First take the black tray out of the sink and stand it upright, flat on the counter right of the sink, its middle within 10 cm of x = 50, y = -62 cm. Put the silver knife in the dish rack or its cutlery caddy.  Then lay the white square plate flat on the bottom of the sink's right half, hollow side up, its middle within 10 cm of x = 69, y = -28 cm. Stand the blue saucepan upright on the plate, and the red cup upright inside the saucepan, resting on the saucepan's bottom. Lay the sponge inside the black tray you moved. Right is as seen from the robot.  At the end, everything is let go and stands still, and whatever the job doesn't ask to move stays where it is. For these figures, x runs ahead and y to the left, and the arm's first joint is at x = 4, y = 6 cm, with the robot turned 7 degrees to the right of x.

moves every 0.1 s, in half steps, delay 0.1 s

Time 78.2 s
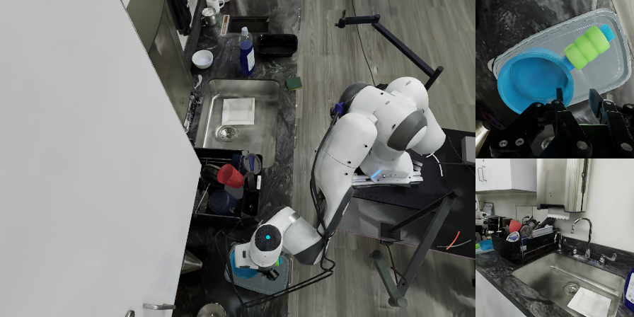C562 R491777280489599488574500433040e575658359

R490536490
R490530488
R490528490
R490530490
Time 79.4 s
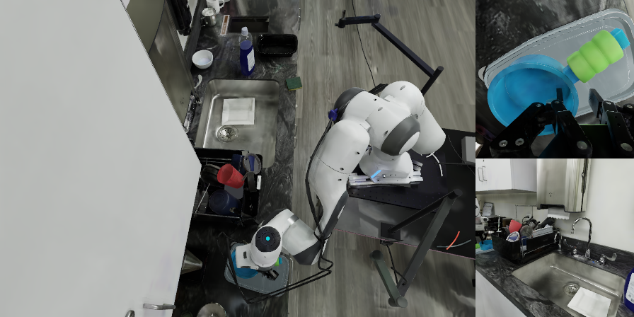C562 R491785280489599488574500433040e572661358

R492508492498500502460
R492504494500500500464
R494500496500500500474
R494498496500500500484
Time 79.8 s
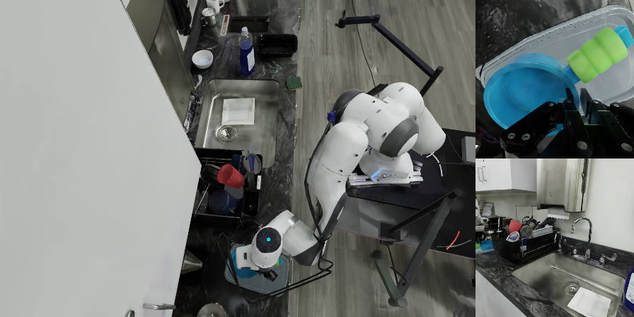C562 R490786279488599487574500433011e571662357

R498498498500500500494
R500498498500500500495
R502498500500500500495
hold
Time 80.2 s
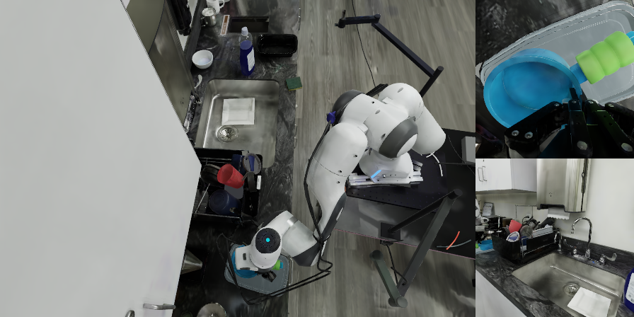C562 R489786279488598487574500433005e571662357

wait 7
R500468502
R500436502
R502392504
R508358506
R514338510
R520332512
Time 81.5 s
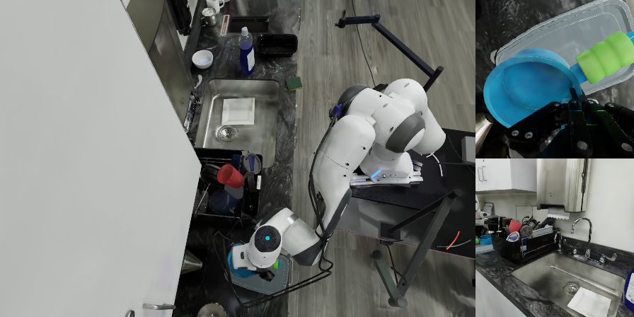C562 R487773278486598488574503433005e575657359

R522334516498500492495
R522340518498500492495
R520346518498498492495
R518348516498496492495
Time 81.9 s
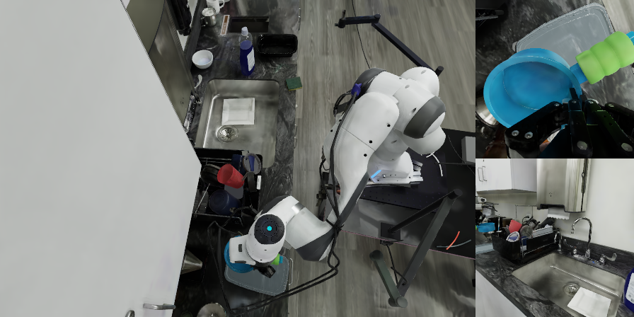C562 R488747280485598489572504431005e583649363

R518350514496494492495
R518350512496492492495
R518352522496496492495
R517354530496498492495
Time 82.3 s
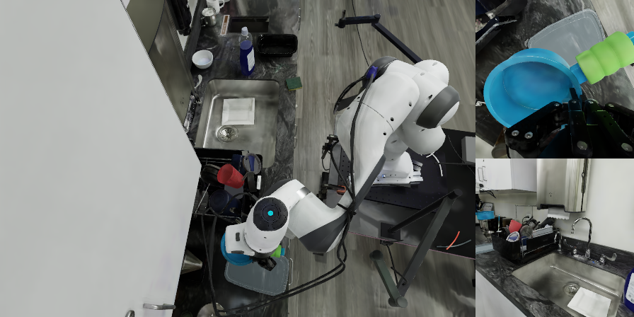C562 R488724283485598490572504430005e589644367

R517370558494508492495
R516386582494514494495
R516424596494520494495
R518454600496524494495
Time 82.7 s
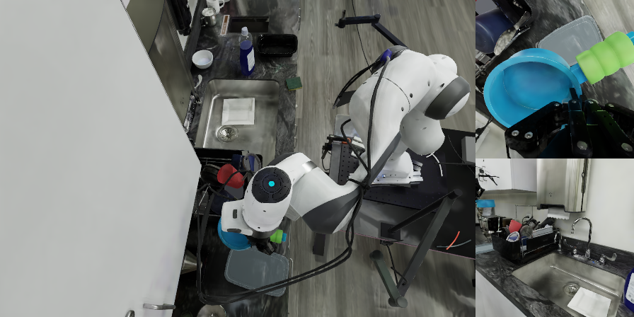C562 R488704292484598490567504426005e595641371

R524480598496526492495
R529500569496518492495
R531510569494518494495
R531516575494520494495
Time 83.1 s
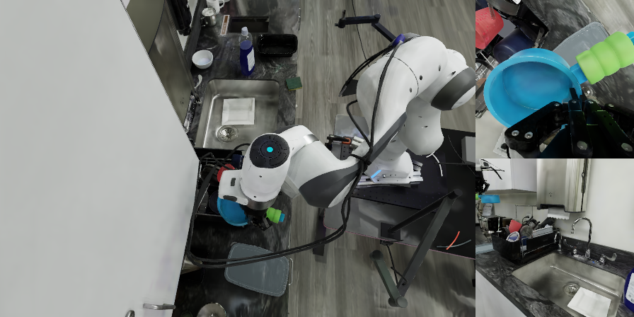C562 R488698306483598493557503418005e600638376

R528516587494524496495
R525514568494518498495
R523512568494520498495
R523514570492522500495
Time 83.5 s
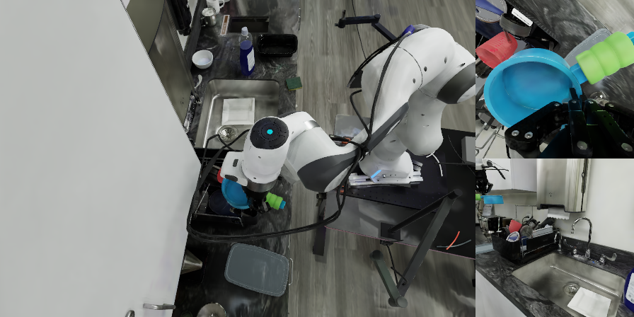C562 R489699318484599495548503412005e605636380

R521516580492526500495
R519514564492518500495
R521514566492520500495
R521514568492522500495
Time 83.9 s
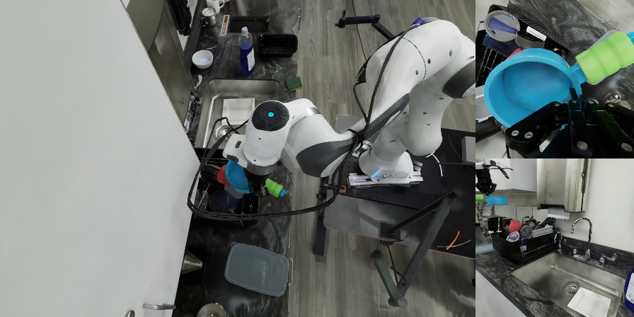C562 R490700330484599497537503407005e610635383

R521516578492524500495
R519514560494518502495
R517514564494520502495
R519514568494522502495
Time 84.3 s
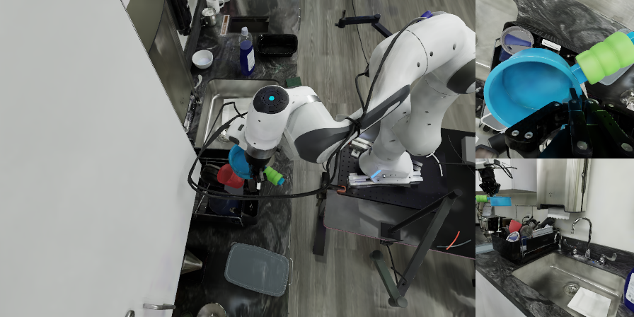C562 R491701342484599499525503403005e614634385

R517516580494524502495
R515514562494518502495
R515514566496518502495
R515514568496522502495
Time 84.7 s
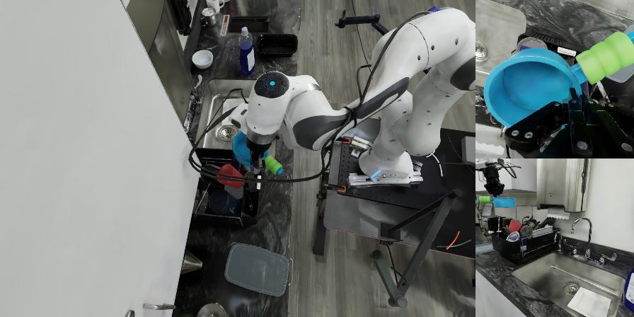C562 R492702353484599500514502401005e618633387

R515516580496524502495
R511514564498518504495
R509516568498518504495
R509518572500518504495
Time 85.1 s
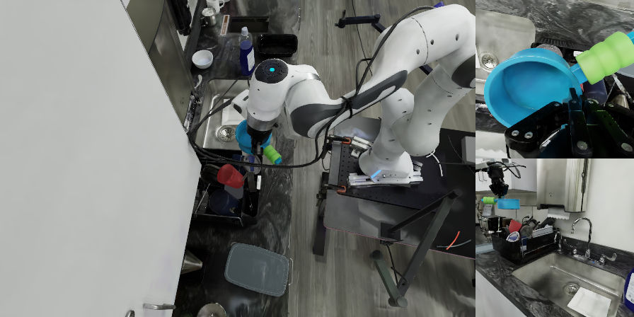C562 R492704364484599500502501400005e621633389

R508522584500522504495
R507518566500516504495
R505522568500514504495
R503526570500514502495
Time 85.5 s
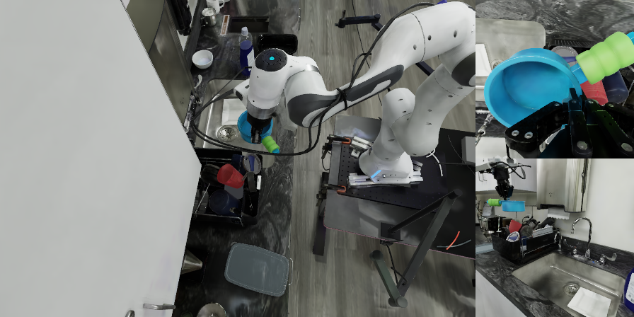C562 R493706376484599502491500400005e623633390

R501532582500518502495
R501526564500514502495
R499530566502512504495
R495536568502510504495
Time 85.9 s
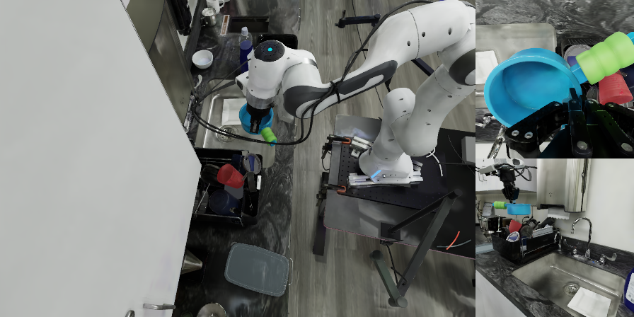C562 R492709387484599503482500402005e623633391

R491542576502512502495
R493536560500508502495
R487542562500506502495
R483546564502504502495
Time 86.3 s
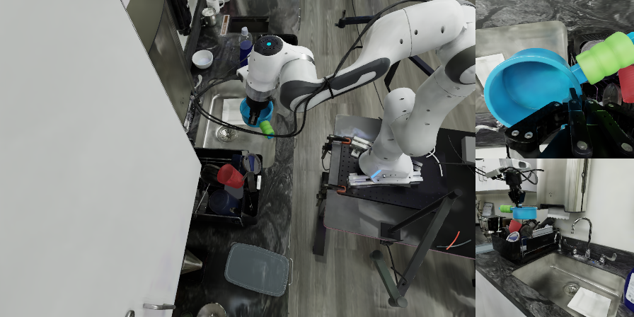C562 R492713398484599504475500403005e622633392

R481554574502504502495
R483546560
R481550560500498500495
R477554562500498500495
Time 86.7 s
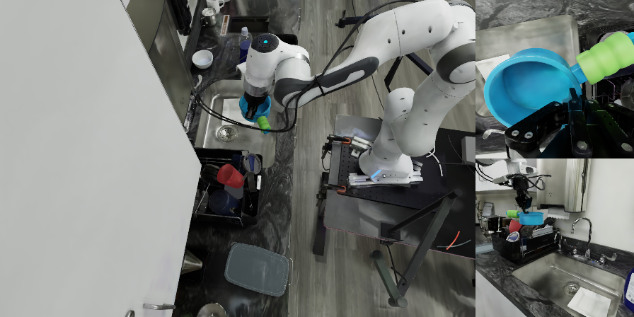C562 R490719407484599505470500405005e618633393

R475560570
R477550554
R475552554
R471556551498494502495
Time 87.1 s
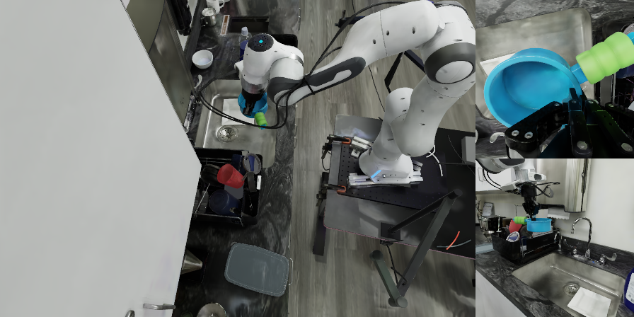C562 R488726417485599506468501405005e613634394

R467560559498494502495
R469550545498494502495
R467554547496494502495
R463554549496494502495
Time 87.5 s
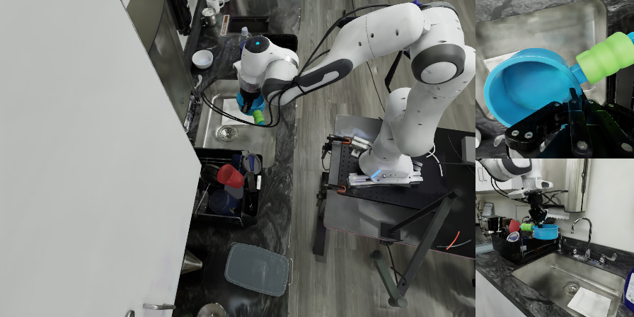C562 R486733426485599508468503405005e607635395

R459560559496494502495
R465548549496494502495
R463552551496494502495
R461556553496494504495
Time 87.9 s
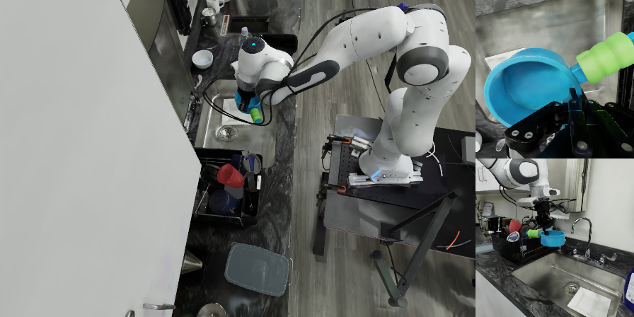C562 R483741434485599508468503405005e600637396

R457562561496494504495
R463552549496494502495
R463554553496494502495
R459556555496494502495
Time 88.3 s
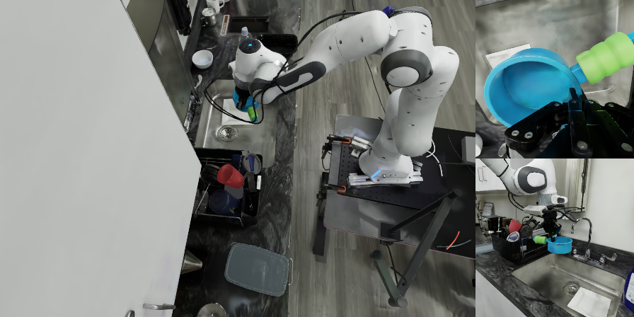C562 R480748442485599508468502405005e593640398

R457562563496494504495
R463552553496494504495
R463558555496494504495
R461560559496496504495
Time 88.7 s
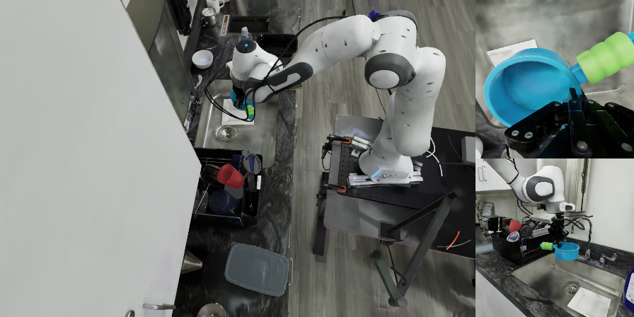C562 R476756450485599507469502405005e586643401

R457564565496496504495
R463554551496496504495e449542539
R461560553496494504495e449546543
R459564553496494504495
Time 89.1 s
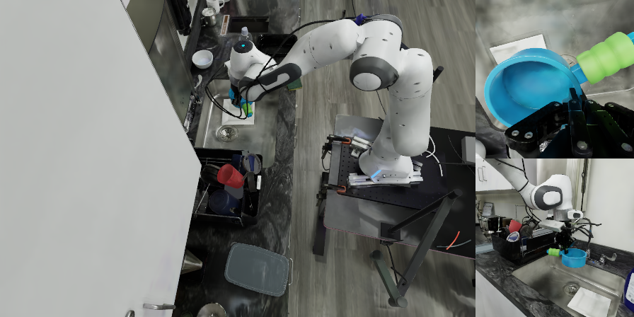C562 R473763458485599507468502405005e579648404

R459570559496494504495
R463558547496494504495
R463568543496496504495
R463574543496496506495
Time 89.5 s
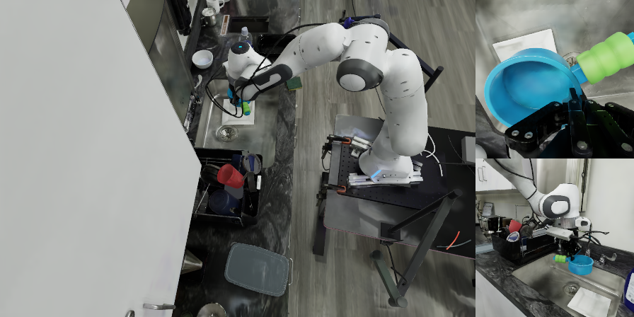C562 R471771466486599508469503405005e573654409

R461584545494496506495
R467570537494496506495
R469576535494496506495
R469582533494494506495
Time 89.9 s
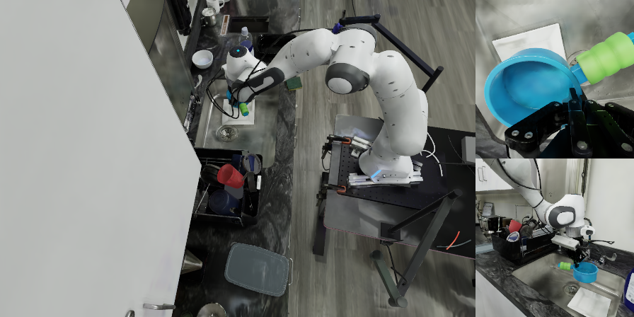C562 R468781472486599508469503405005e567661413

R469592533494494506495
R474576526494496506495
R476582524496496506495
R478586522496496506495
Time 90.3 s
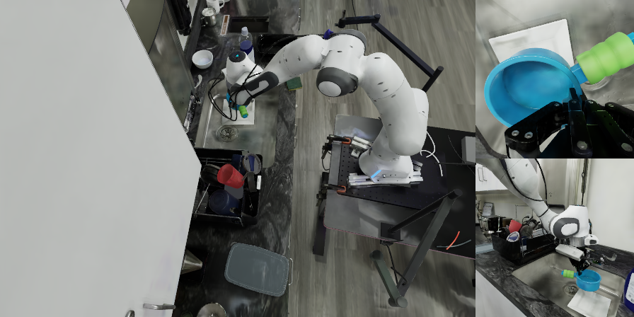C562 R467791477487599508469503405005e562669417

R478596520494496506495
R480580516494496508495
R482580518494498508495
R482574516494498508495
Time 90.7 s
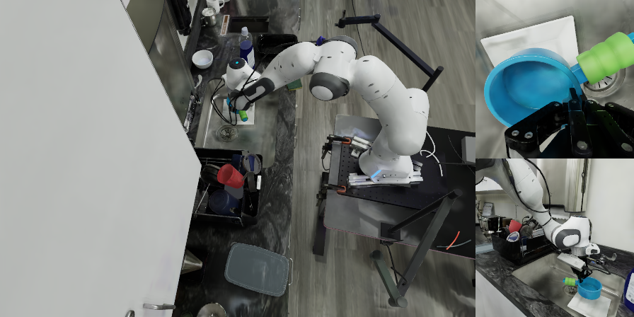C562 R466803479487599508470503405005e558676419

R482570514494498508495
R484566512494496506495
R484554510494496506495
R486546508494498508495
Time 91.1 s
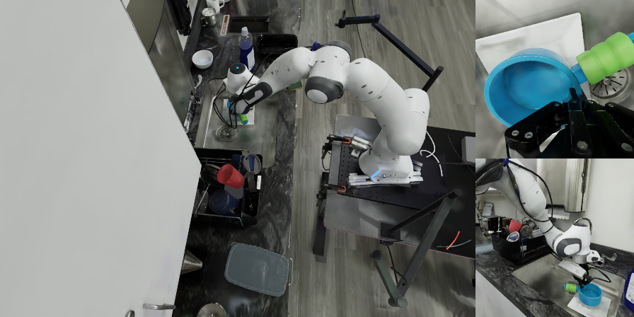C562 R465811481487599508470503405005e556683422

R486538506496498508495
R488534504494498508495
R488532502494498506495
R490532502494498506495
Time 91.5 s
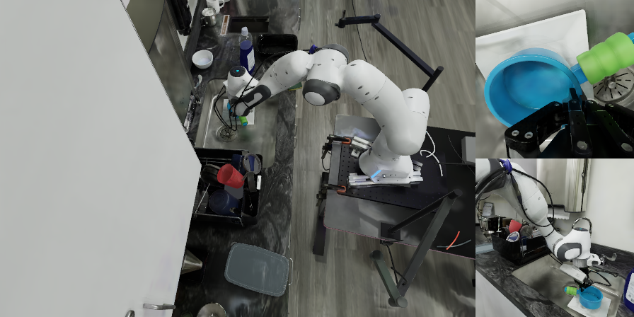C562 R465816482487599508470503405005e555686423

R490532502494498508495
R492534500494498508495
R492528500494498508495
R492522502494498506495
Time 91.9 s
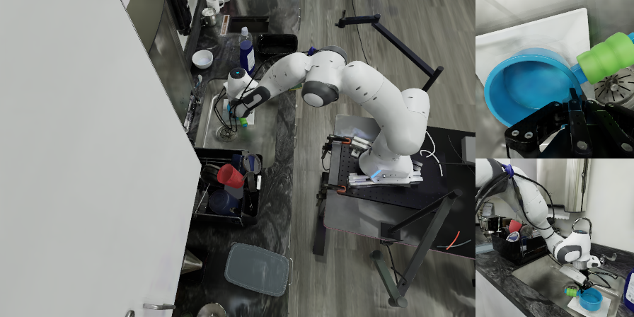C562 R464819482486599508470503405005e554688423

R492514502494498506495
R492512502494498506495
R494510500494498506495
R496512500494498506495
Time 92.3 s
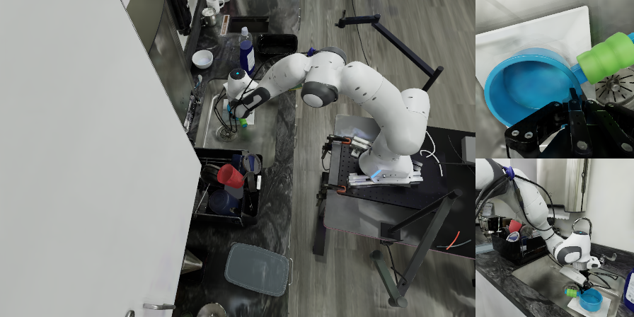C562 R464819482486599508470503405005e554689424

R496512500496498506495
R498508502
R498504500
hold
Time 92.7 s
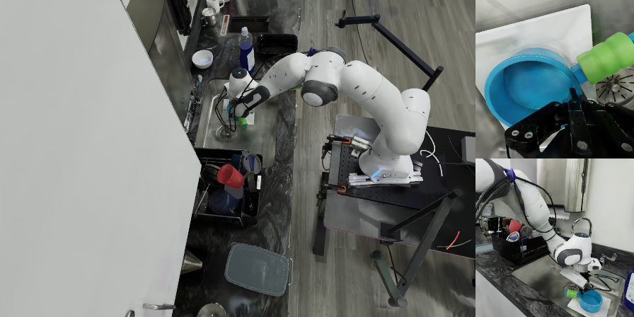C562 R464821482484599505471500404005e554690425

R496498498
R498498498
hold
hold
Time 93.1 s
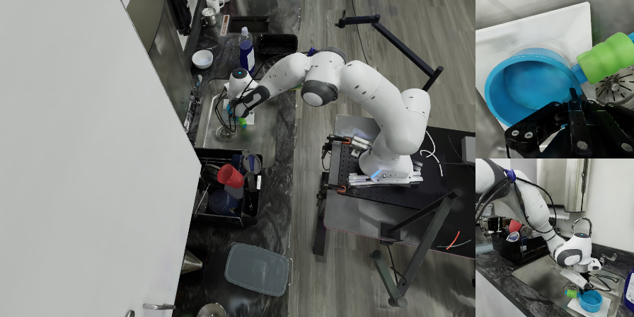C562 R463821482483598505471500404005e554691425

hold
R502500500500500498525
R502500500500500498525
R502500500500500498523
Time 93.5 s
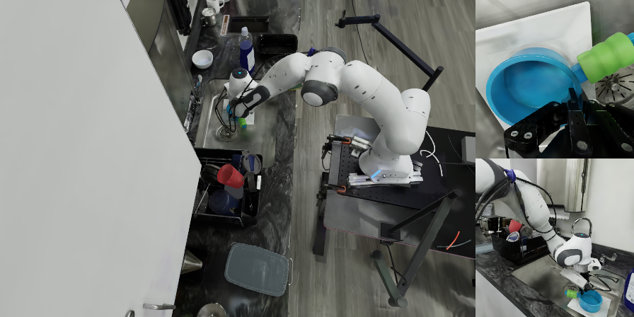C562 R463821482483598505471500404012e554691425

R502500500500500498513
hold
hold
hold
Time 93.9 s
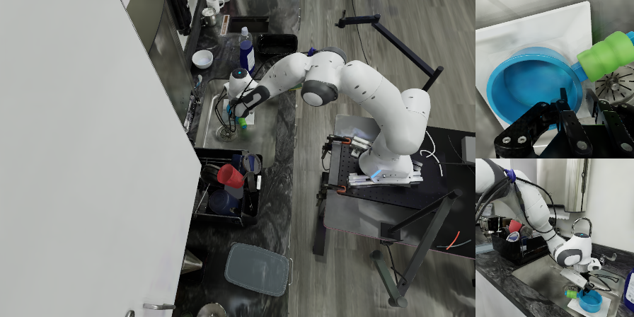C562 R463821482483598505471500404031e554691425

hold
hold
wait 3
R500468496
R500436494
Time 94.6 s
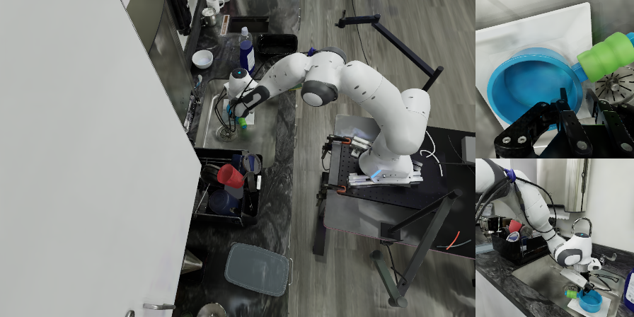C562 R463821482483598505471500404031e555690425

R502392486
R506356478
R517338458496502498510
R531336441496502496510
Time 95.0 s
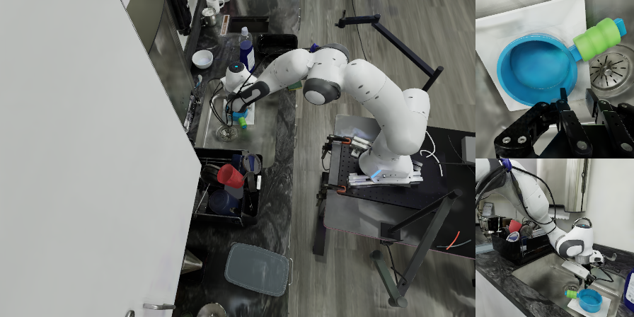C562 R460808482482598506472501404032e556684422

R544348417494500494507
R554362399496498492500
R560376387496496490500
R562384381496496488500
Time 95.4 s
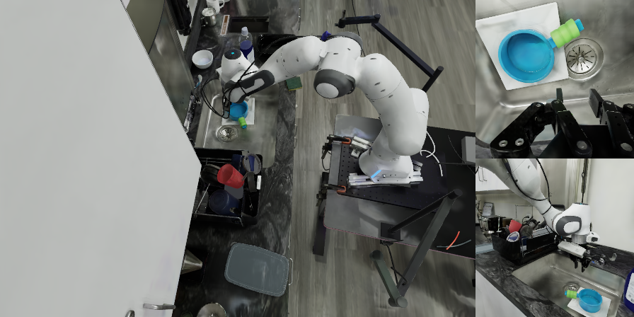C562 R460786472483599503474498404041e562669416

R564386379496496488500
R564386381496496490500
R562386385496496490500
R562388387496496490500
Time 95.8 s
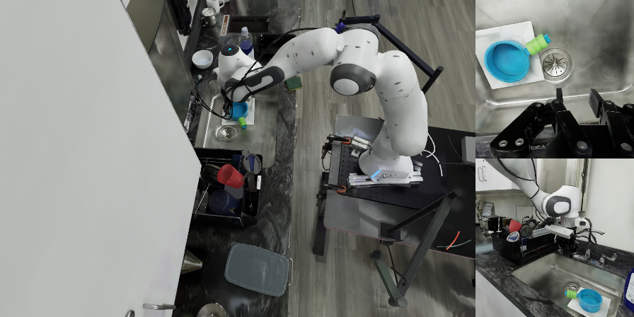C562 R463769454488599498477496403041e570656408

R560388389498496490500
R558390389498496492500
R556392387498496492500
R554394387498496492500
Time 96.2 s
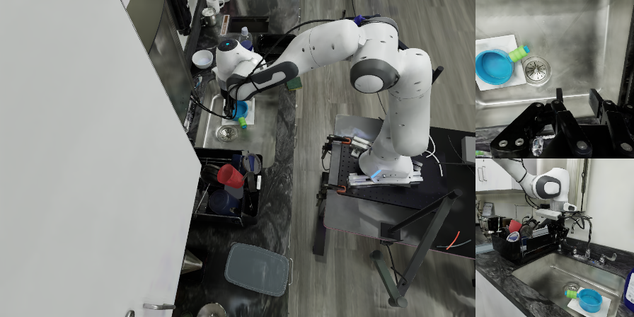C562 R468752437492600494480493402041e579648402

R550396385500496492500
R544400385500496494500
R538406383502496494500
R532412381502496494500
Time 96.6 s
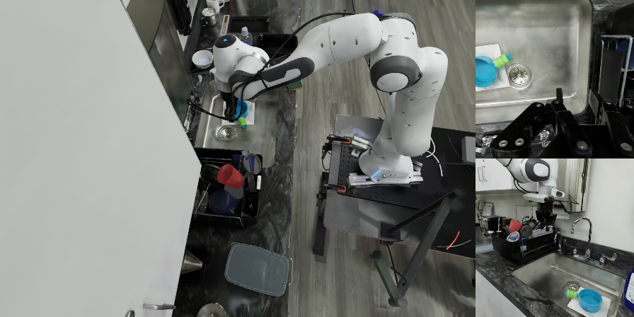C562 R471736419496599491482490402041e588642397

R524428392
R514440406
R505452418504500498500
R505468446
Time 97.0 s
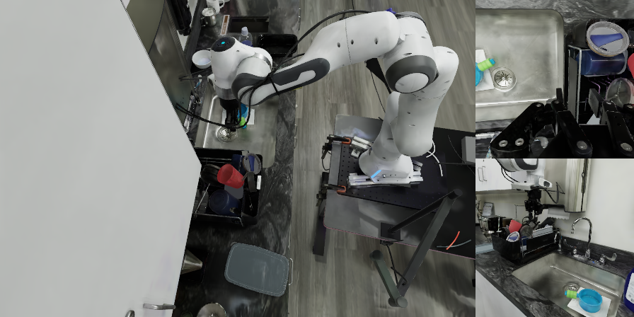C562 R474725401498599489485489402041e593639393

R499474446506502498500
R495476440506502498500
R489474426506502500500
R489480440506502500500
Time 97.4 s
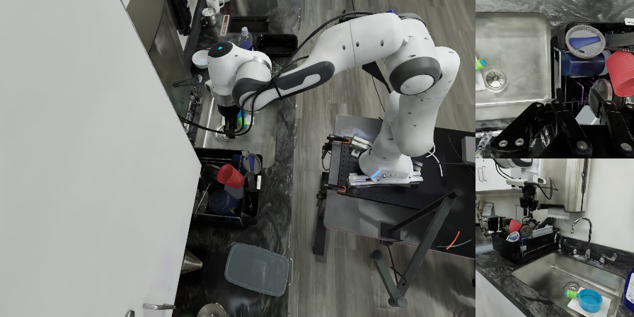C562 R473721391499599488485488402041e593639391

R485488438508502500500
R481496436508502500500
R477500430508502498500
R479502444506502498500
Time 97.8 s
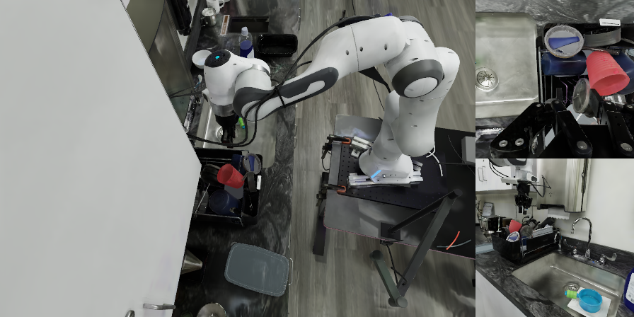C562 R472718379498599488485488402041e593639389

R479516458506502500500
R478526474506502500500
R480532482506504500500
R478532484506504502500
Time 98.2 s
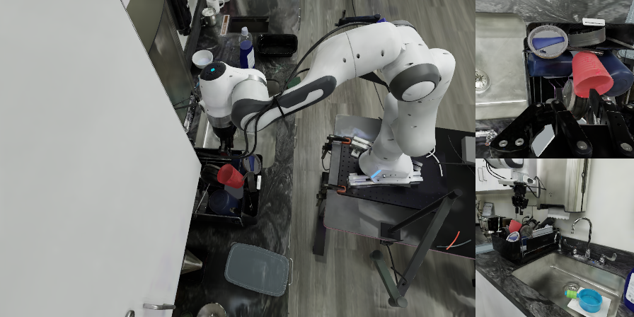C562 R470720371500599488485488402041e590641388

R476528486506502504500
R476522486506502506500
R478518488506502506500
R478516490506502506500
